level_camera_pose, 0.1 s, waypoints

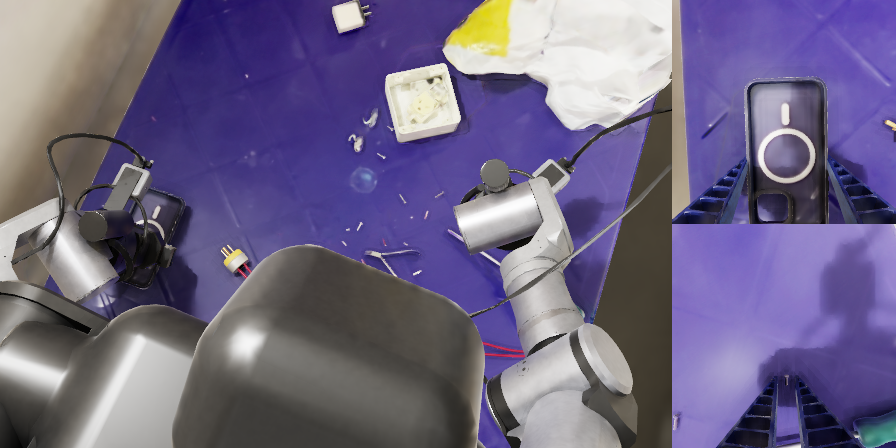R 274 1272 322, 25 94 25, 69 1 -72, 19. L -294 1242 296, 11 94 32, 94 1 -35, 77. Camera 1284, 0 97 25, 100 0 0
R569818330525594525569501428019 L426810324511594532594501465077

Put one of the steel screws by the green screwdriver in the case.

R569819330525594524569500428018 L427810324512594532594500466037
